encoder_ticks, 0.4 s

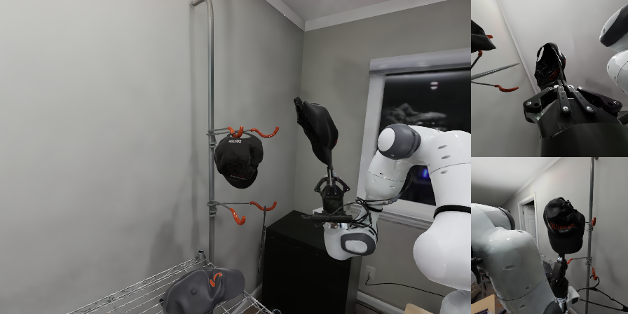R joints -55 37 14 -138 124 20 -78, 417 -211 353, 16 4 99, -91 -39 16, 6. Camera 69 654 537, 70 -70 -16, -71 -71 2
1426,2464,2204,478,3457,2280,1160,6

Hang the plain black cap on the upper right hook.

1364,2509,2310,476,3607,2324,1183,0
